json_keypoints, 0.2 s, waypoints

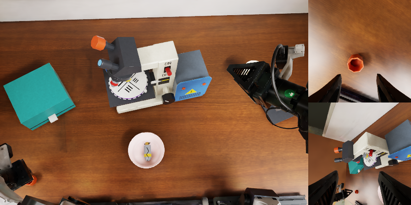R 292 -162 368, 65 66 -39, 2 -52 -85, 57. L 116 431 84, 17 6 -98, 48 -88 3, 49. Camera 24 44 888, 37 -3 -93, -4 -100 1
{"right": {"points": [214.4, -241.1, 414.3, 291.4, -142.2, 400.6, 292.8, -182.6, 334.8]}, "left": {"points": [95.4, 424.7, 202.0, 132.4, 401.0, 85.0, 99.1, 461.9, 82.8]}}

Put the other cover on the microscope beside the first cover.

{"right": {"points": [214.6, -241.3, 414.3, 291.3, -142.0, 401.0, 292.8, -182.8, 334.4]}, "left": {"points": [93.5, 427.8, 200.3, 128.0, 405.8, 82.3, 94.1, 466.6, 81.6]}}
